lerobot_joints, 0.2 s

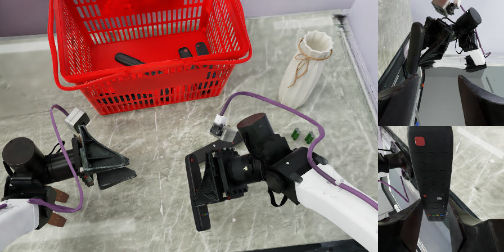R joints 32 86 54 -24 -41 28, 208 -28 137, 1 78 -63, 31 -60 -74, 35. L joints -1 86 26 55 73 -88, 258 127 201, 27 -96 -2, 4 -1 100, 60. Camera 14 0 870, 44 0 -90, -1 -100 0
{"right_j1.pos": 32.3, "right_j2.pos": 86.5, "right_j3.pos": 54.3, "right_j4.pos": -23.8, "right_j5.pos": -40.8, "right_j6.pos": 28.0, "right_grip.pos": 37, "left_j1.pos": -0.9, "left_j2.pos": 85.9, "left_j3.pos": 25.6, "left_j4.pos": 55.1, "left_j5.pos": 73.0, "left_j6.pos": -87.9, "left_grip.pos": 65}

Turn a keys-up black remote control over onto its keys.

{"right_j1.pos": 31.2, "right_j2.pos": 92.0, "right_j3.pos": 49.2, "right_j4.pos": 9.3, "right_j5.pos": -58.6, "right_j6.pos": 53.4, "right_grip.pos": 0, "left_j1.pos": -0.8, "left_j2.pos": 86.4, "left_j3.pos": 27.3, "left_j4.pos": 57.2, "left_j5.pos": 74.1, "left_j6.pos": -88.7, "left_grip.pos": 65}
